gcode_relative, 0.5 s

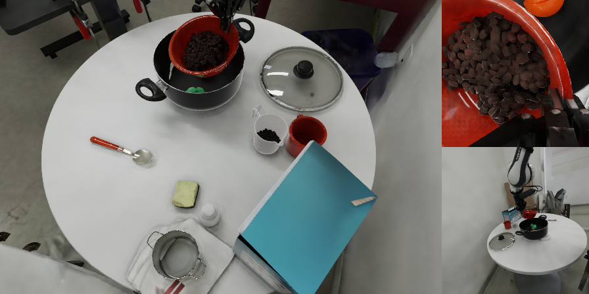R 638 107 220, 5 -12 -99, -9 99 -12, 4. Camera 1065 -239 674, -36 28 -89, 61 79 0

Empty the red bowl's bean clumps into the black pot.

G91 G1 X-19.0 Y18.2 Z2.1 A5.8 B0.9 C-19.4 S0.4
